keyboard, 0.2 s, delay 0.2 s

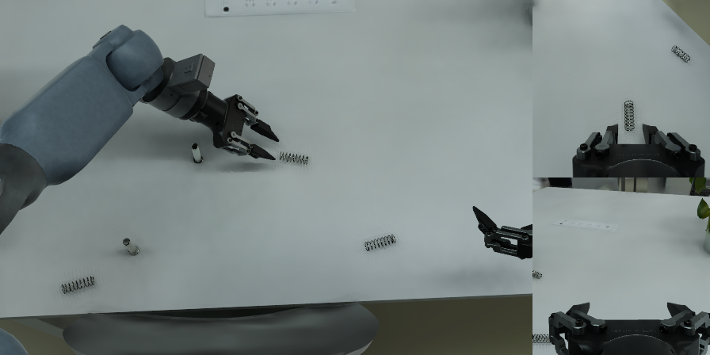R 357 837 301, -25 57 78, 95 1 30, 103. L 10 932 425, 70 70 -13, -19 0 -98, 34. Camera 968, 0 93 37, 100 0 0

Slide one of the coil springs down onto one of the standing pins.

L> d12 f10 s2 x1
